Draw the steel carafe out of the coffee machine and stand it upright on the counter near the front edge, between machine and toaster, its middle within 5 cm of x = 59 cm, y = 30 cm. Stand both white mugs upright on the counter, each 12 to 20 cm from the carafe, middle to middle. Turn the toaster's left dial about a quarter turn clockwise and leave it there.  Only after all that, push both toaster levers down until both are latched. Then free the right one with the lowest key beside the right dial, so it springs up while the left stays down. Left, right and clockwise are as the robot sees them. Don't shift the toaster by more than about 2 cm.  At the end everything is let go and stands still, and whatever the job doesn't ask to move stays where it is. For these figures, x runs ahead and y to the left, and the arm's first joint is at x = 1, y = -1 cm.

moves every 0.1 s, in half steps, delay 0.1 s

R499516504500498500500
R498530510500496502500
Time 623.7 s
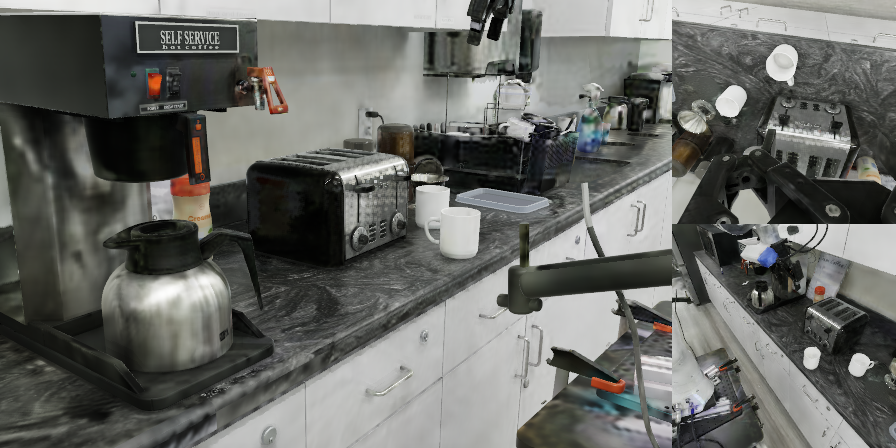C515 R563501540483596523446510417088e659436441

R494570521497488504489
R490606535497482504489
R489638543495476505483
R484656546493472507492
R484662548493472507484
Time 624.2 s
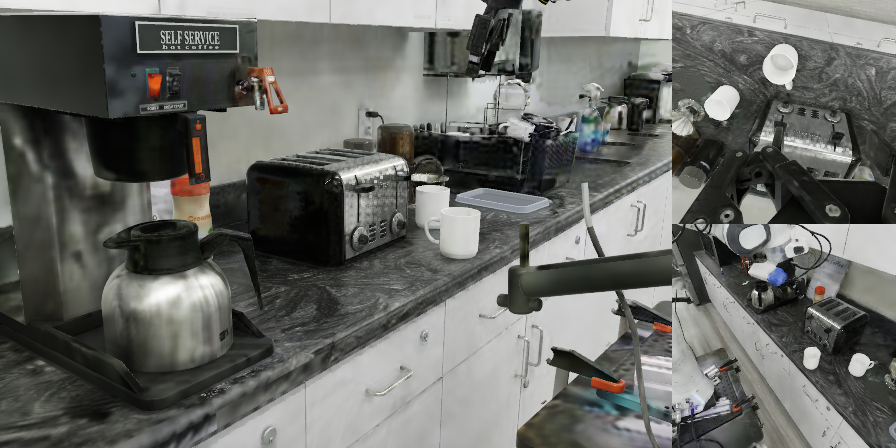C515 R562519545479596519454508412068e655434447

R481662550493472507491
R481660552493472507484
R481658554495472507492
R483648554497472506486
R485640554499474504493
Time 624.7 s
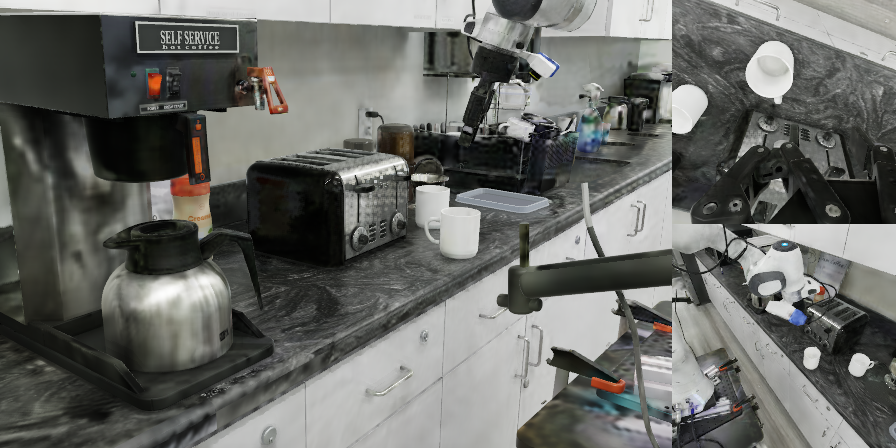C515 R559549552472596509469500405049e641433462

R486620546500480502493
R487602542502486500500
R486572536504492501500
R487550530504494501500
R490524525
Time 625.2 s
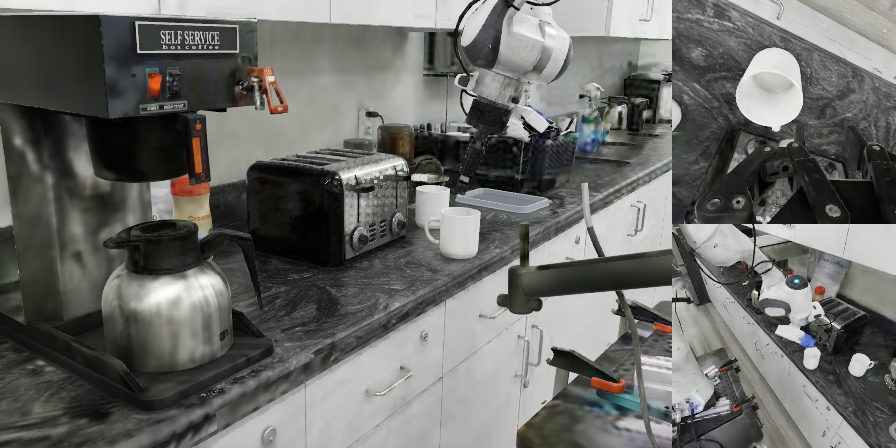C515 R559569556471596505477498403042e625435473

R490506521
R491496517
R491492515
R492492513
R494494511
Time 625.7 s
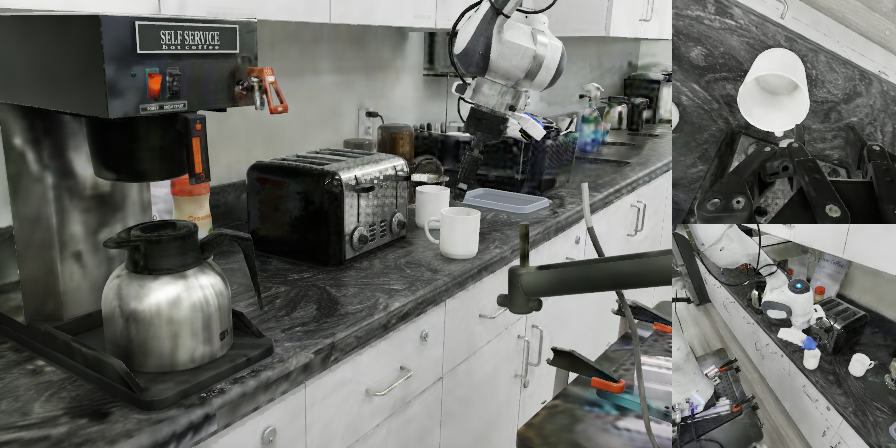C515 R558570558471595506478499402042e622436474

R497498508
R499502504
hold
hold
hold
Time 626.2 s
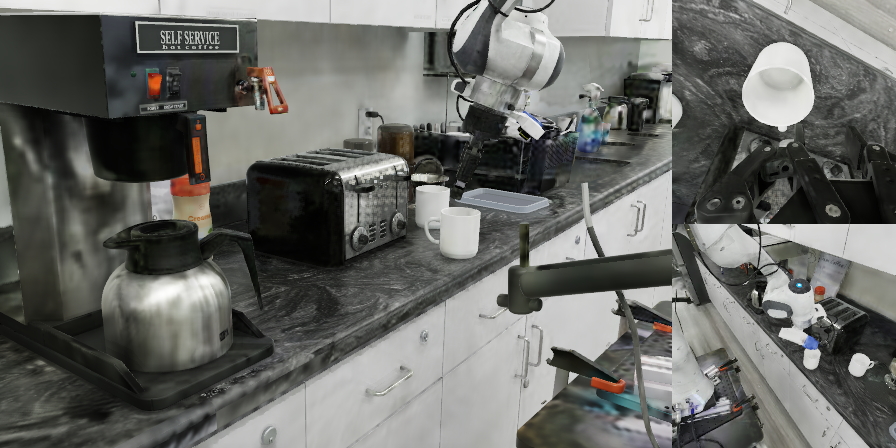C515 R558569559470595506479500402042e622437475

hold
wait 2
R502510502
R505524505
R509548510
R512568512
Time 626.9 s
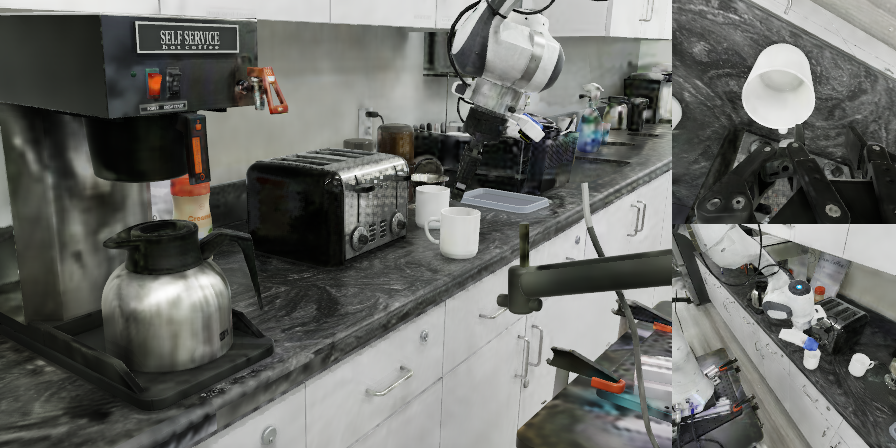C515 R558572559469595506478499402042e619438476

R510576512
R505580509
R501564508
R497548508
R497526508500500500495
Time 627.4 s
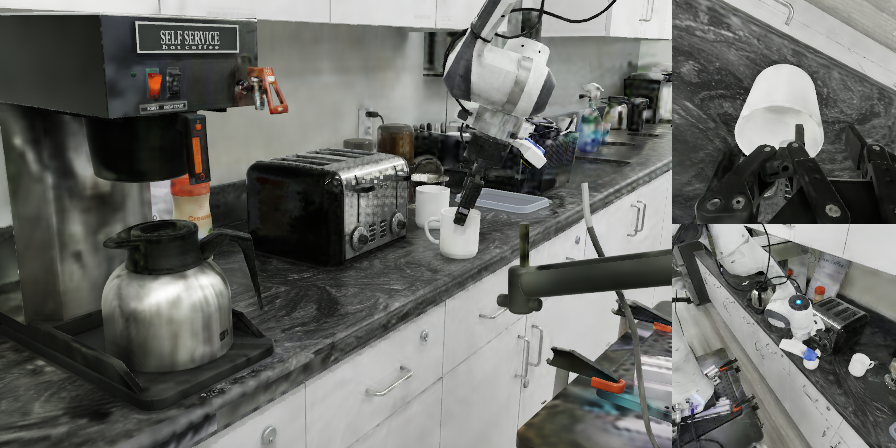C515 R560584560471595506478500402042e612441480

R497510508500500500495
R497502506500500502488
R497498504500500502492
R498498502500500502482
R498498500500500502487
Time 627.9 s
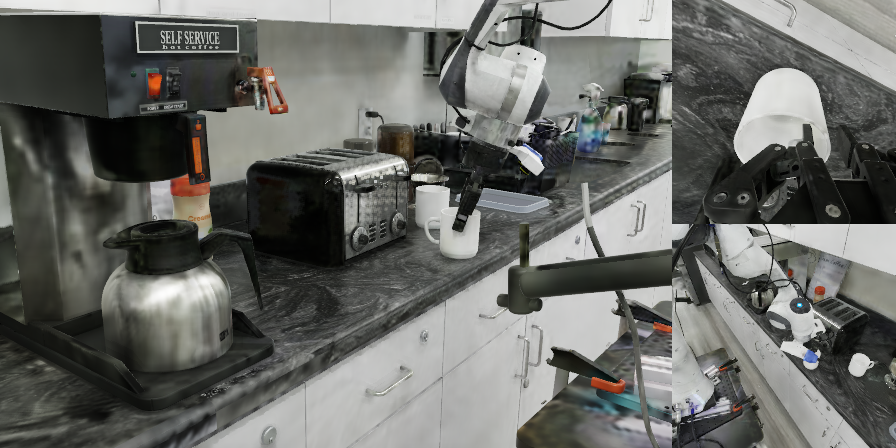C515 R560586560471595506478500402026e609443482

R498498500500500502474
R500498500500500500484
R500498500500500500485
R500498498500500500492
R500498498500500500492
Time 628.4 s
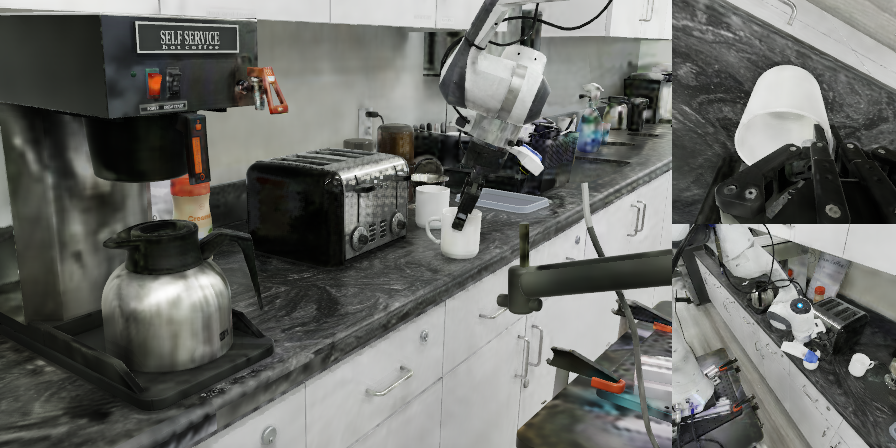C515 R559586561470595506478500402008e610443482

R500498498500500500492
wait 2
R500482498
R500466498
R497434493
R496404489
R482406462
R471420434497504504492
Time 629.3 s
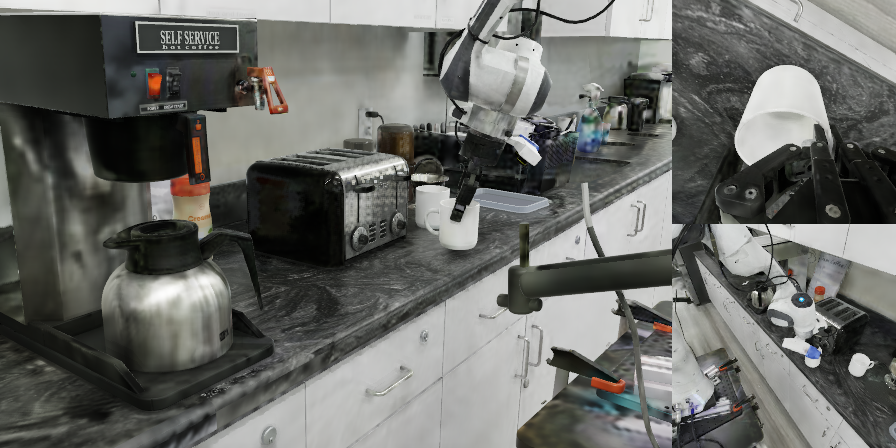C515 R558578562472596508480502402008e613441479

R449450392495502503492
R434478365
R417492352
R407498352
R395498363
